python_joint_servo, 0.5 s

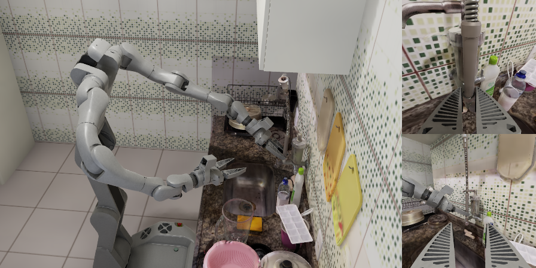R joints -28 -75 -83 -98 68 29 12, 624 -163 320, 74 66 -14, 67 -74 0, 70. L joints 16 10 44 -35 -35 21 -11, 854 66 221, 77 -36 -53, -41 -91 1, 29. Camera 614 -1548 1431, -9 82 -56, 99 11 0
right.servo_j([-0.492, -1.315, -1.442, -1.705, 1.189, 0.503, 0.215])
right.gripper.move(0.070)
left.servo_j([0.283, 0.176, 0.768, -0.612, -0.613, 0.366, -0.185])
left.gripper.move(0.029)

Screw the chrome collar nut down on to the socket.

right.gripper.move(0.072)
left.servo_j([0.282, 0.176, 0.770, -0.607, -0.608, 0.362, -0.192])
left.gripper.move(0.042)
